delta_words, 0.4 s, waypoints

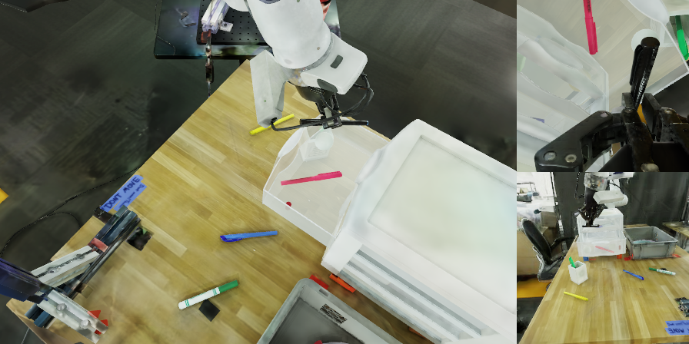R 152 615 432, 38 93 3, -9 0 100, 10. Camera 906, 1 89 46, 100 -1 0

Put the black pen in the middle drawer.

R right 32 down 39 near 30 ccw 8 tipleft 1 close 10
